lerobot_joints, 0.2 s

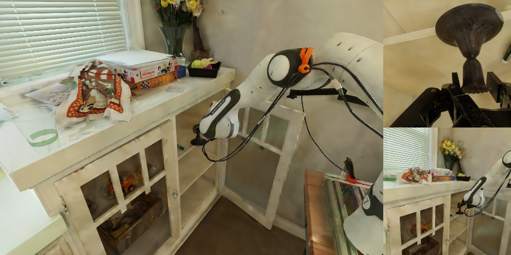R joints -44 72 12 -81 5 197 -20, 668 -469 107, 59 -34 -73, 49 87 0, 41. Camera 305 474 720, 34 -79 -51, -92 -39 0
{"j1.pos": -44.0, "j2.pos": 72.4, "j3.pos": 12.2, "j4.pos": -80.8, "j5.pos": 5.4, "j6.pos": 196.6, "j7.pos": -20.2, "grip.pos": 47}

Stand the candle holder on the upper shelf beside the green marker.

{"j1.pos": -42.4, "j2.pos": 80.6, "j3.pos": 13.2, "j4.pos": -68.1, "j5.pos": 4.4, "j6.pos": 196.2, "j7.pos": -20.2, "grip.pos": 2}
